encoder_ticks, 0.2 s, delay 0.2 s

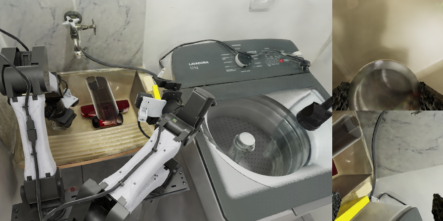R joints -53 27 22 -28 -67 -99, 217 -173 732, 93 29 -21, 30 -30 90, 93. L joints -2 133 69 -16 -2 35, 403 138 409, 17 2 -98, -59 -80 -12, 69. Camera -250 1 1253, 57 -29 -77, -29 -95 14
1449,2354,2299,1727,1288,926,93,2030,3565,2834,1869,2024,2450,69

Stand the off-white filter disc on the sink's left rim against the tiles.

1449,2354,2299,1727,1288,926,93,1998,3346,2781,1695,1854,2567,65
